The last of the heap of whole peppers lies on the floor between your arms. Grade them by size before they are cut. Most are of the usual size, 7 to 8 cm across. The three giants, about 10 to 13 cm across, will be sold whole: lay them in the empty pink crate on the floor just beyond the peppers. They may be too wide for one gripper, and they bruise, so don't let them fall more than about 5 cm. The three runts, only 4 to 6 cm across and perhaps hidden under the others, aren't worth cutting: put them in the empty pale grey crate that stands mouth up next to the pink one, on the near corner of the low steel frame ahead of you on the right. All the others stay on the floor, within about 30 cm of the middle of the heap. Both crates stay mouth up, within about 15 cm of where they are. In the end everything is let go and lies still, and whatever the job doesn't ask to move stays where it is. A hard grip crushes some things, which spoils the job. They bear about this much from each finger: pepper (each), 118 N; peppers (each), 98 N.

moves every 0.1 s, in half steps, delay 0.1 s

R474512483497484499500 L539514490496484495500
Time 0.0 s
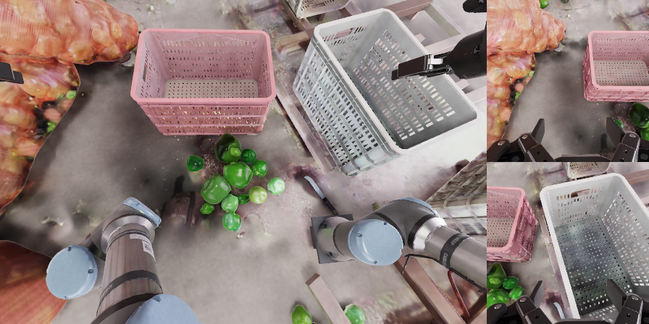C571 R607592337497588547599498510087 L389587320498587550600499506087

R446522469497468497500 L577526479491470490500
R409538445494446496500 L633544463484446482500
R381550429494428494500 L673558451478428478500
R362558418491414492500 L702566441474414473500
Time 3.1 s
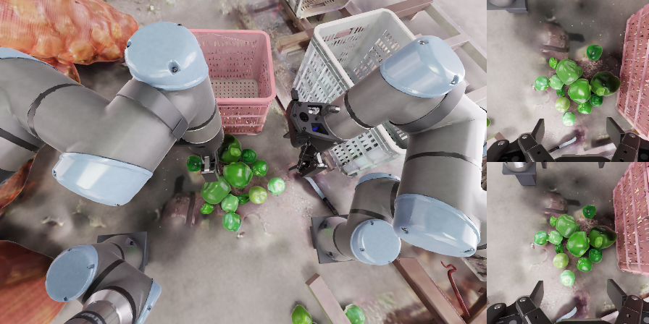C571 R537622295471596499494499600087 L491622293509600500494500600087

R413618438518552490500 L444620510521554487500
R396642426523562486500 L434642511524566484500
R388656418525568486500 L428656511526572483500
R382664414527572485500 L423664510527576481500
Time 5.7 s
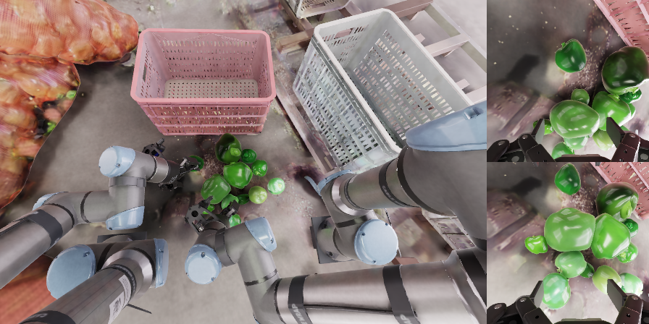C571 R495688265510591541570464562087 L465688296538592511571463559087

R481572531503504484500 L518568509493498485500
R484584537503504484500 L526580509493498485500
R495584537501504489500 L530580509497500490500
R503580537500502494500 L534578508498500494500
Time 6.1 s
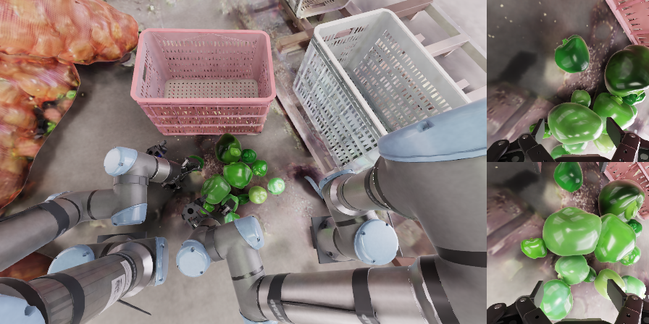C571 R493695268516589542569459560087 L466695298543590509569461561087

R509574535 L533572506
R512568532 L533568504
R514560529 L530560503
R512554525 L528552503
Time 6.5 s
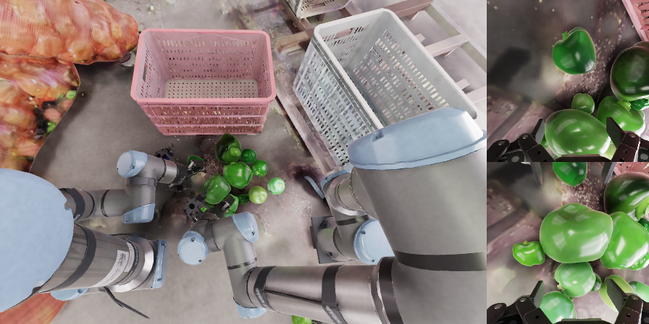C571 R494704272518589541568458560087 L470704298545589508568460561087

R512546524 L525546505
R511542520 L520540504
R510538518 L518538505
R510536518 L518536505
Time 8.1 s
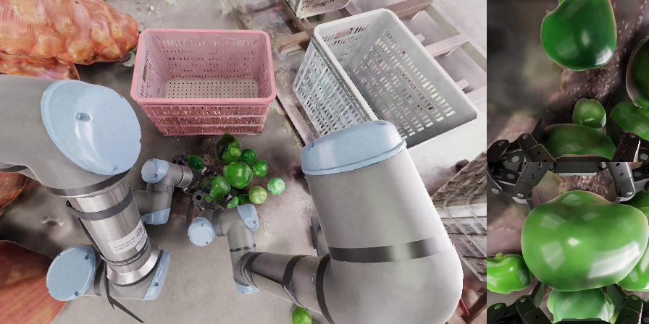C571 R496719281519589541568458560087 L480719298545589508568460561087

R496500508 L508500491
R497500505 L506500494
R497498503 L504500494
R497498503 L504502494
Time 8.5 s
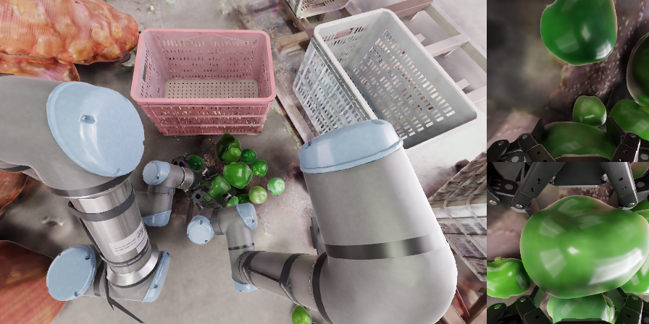C571 R495720281519589541568458560087 L480719297545589509568460561088

R497498503 L503502495
R497498503 L503502497
R497468503497496503500 L503472495494496500500
R497436505493492504500 L500442494490492503500
R495392512485484507500 L495398497483486506500
R496356520480478511500 L492364502477480507500
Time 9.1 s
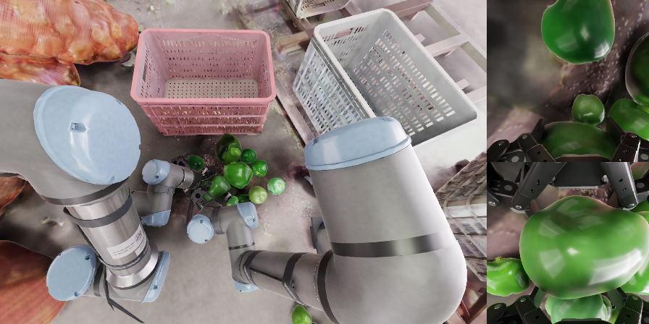C571 R495717282518590540568459561087 L480716297544589508567461563088

R491338538475474512500 L487346519472476511500
R488328554471470514500 L483336531468472512500
R490366547476476512500 L486370528476478510500
R485370566473474513500 L482374542474474510500
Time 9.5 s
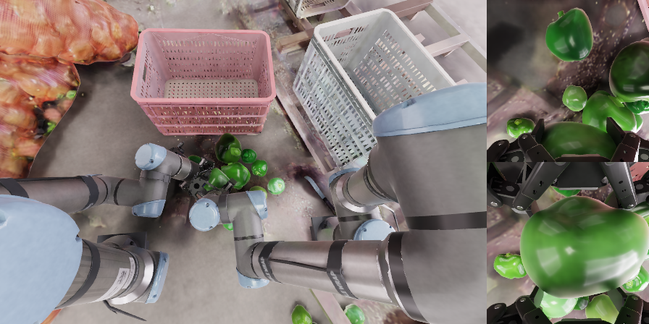C571 R495700285511594532563468571087 L478700299540592502562472573088

R482374581471470516500 L478378555472472511500
R476370602468466517500 L472376576466468513500
R471366620464464518500 L469372592463464514500
R476394596471470516500 L475400573470472510500
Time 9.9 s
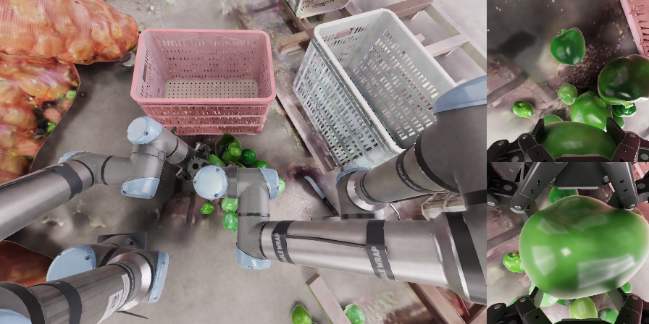C571 R493685294504598521555481581087 L475686306535594495554484582088

R474394603469470516500 L473398578470470510500
R474392607470468518500 L472396583468470512500
R471384620466466519500 L471388593464466514500
R468376630462462520500 L468380603461464515500
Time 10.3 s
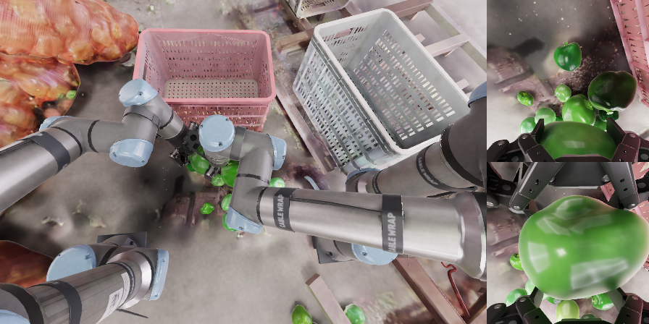C571 R491673307496600507545495589087 L472673316531594487544498590088

R474402603471470516500 L475406579470472512500
R473400605469470516500 L476402583468470512500
R472396608468468517500 L477398585468468512500
R469388619464466518500 L474386595464466514500
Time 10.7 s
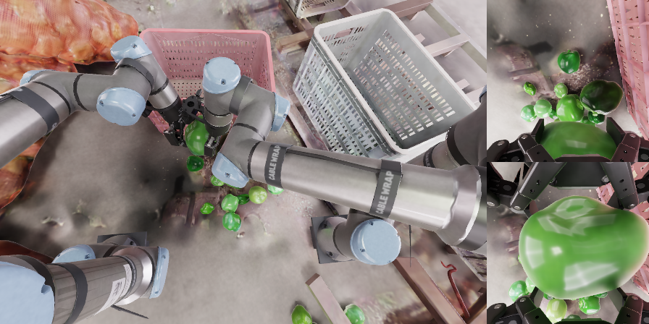C571 R488660321490599492532510594087 L468661327528593477531514594088

R468378630462462519500 L472376603463462514500
R474402601469470516500 L480402580470472510500
R474400603469470516500 L481398584470470510500
R473398605469470516500 L479396586468470512500
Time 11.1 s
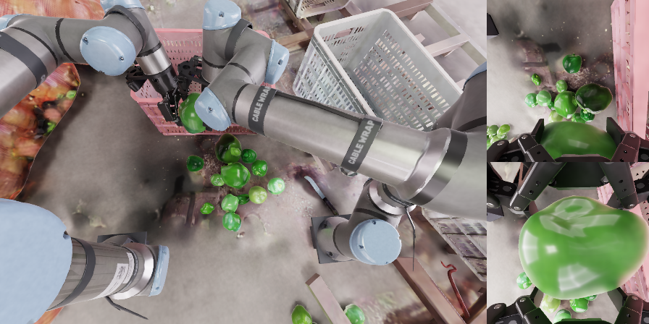C571 R485648335486596476518526595087 L464647338526591468516529594088

R478418583475476512500 L485418570476476510500
R483440558482482510500 L489440550483484506500
R488464533490490507500 L495464529490490503500
R490480516495494504500 L499482515494496502500
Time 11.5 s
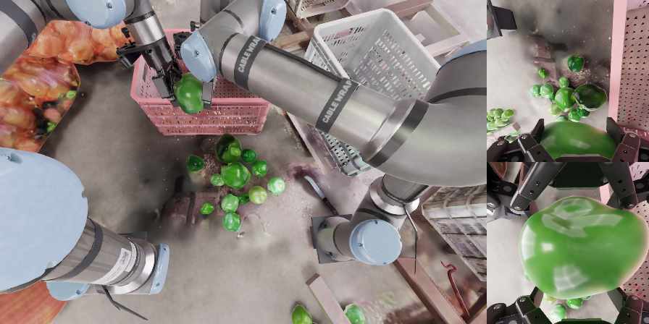C571 R483638346485592465507536593088 L462637346526588461505539592088

R494488506 L502492508
R494494500 L503496503
R495496497
R495496497
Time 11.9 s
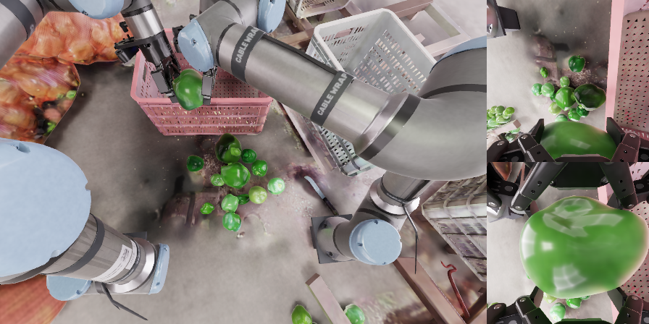C571 R483637347484592463505538592088 L462636348526588460503540591088

R495496497 L504500501
R495496497 L504500501
R495496497 L504500501
R495498497 L504500501
R493506530 L505508530501498497500
R490516562502496499500 L504518560503494495500
R489532615506492498500 L504534612506490494500
R486544660507488496500 L503548654508488491500
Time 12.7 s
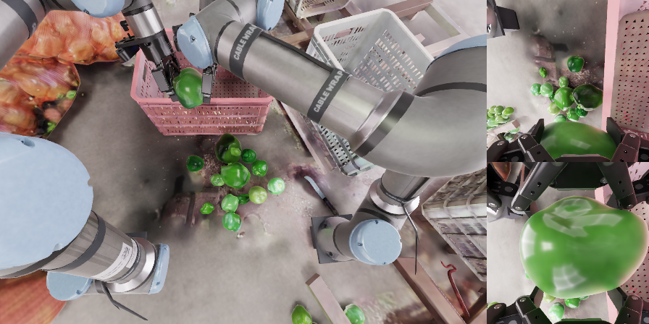C571 R482637351485592463505538592087 L461637350526588460503540591088

R484574679509486495500 L499578675510486491500
R482600686508484493500 L497606680510486491500
R481642643507488496500 L495646640508488491500
R479676599505490496500 L492680599506492492500
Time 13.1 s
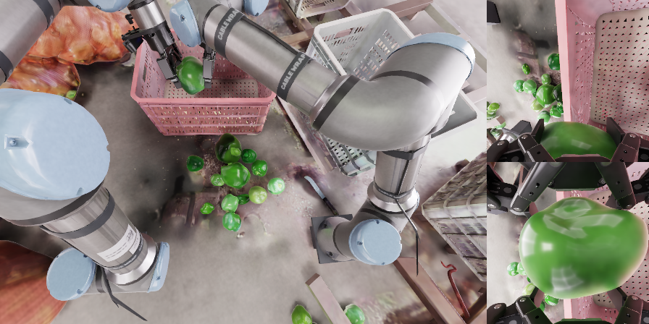C571 R481645371489593466501535594087 L460645370531589465499537593088

R477700554504494499500 L492702553504496494500
R475712521 L490714522
R476716497 L490718501
R477716486 L490718489
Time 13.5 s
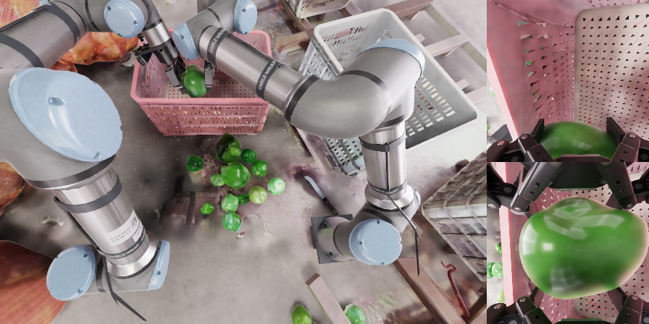C571 R480668380492594467499533594087 L459668379533589468497535594088

R477702482 L491702486
R479686481 L493688485
R482656485 L496658487
R485630486 L498632488
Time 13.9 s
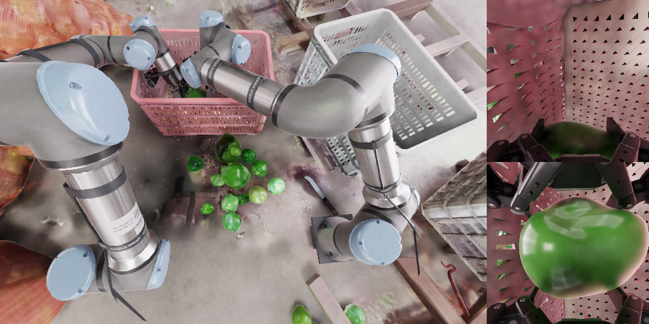C571 R478693379492594467499533594087 L457693378534589468497535594088

R486602490 L501604491
R489582493 L503584495
R490566495 L503568497
R490554495 L505556496
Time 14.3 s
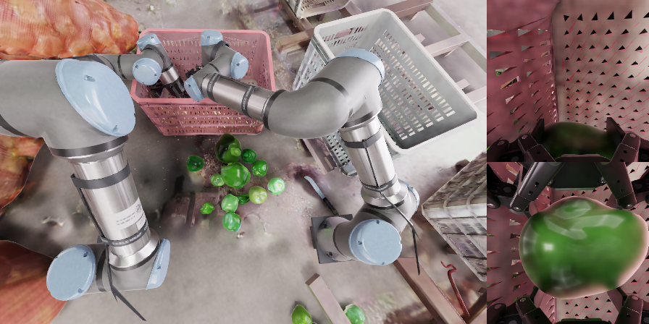C571 R477706378492594467499533594087 L456706377534589468497535594088

R499538496 L497540497
R508524498 L488526495
R516512497 L482516495
R525506498 L473510496
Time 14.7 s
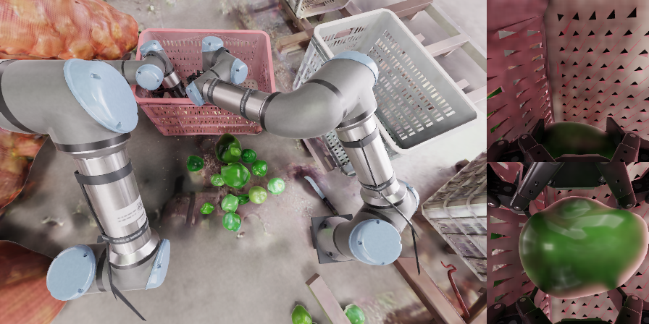C571 R477712378491594467499533594087 L456711377534589468497535594088

R523502499 L476506497
R517498501 L482504497
R509496501 L489502499
R504496501 L494502500
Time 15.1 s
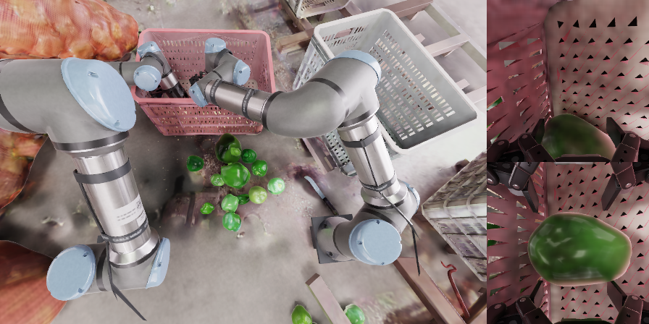C571 R480713378491594467498533594087 L454712376534588468498535594088

R503496501 L494502500
L494502500
L494502500
L494502500
